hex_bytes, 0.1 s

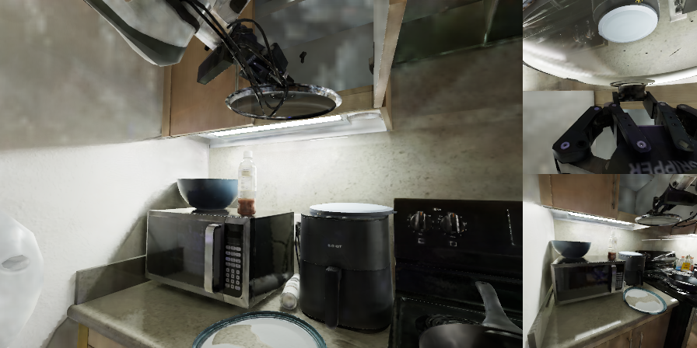R 48 -257 591, 74 41 53, -56 -4 83, 40. Camera 359, 0 -7 100, 100 -1 0

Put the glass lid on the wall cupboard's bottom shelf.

6B18257587AF7FE7E4FFF
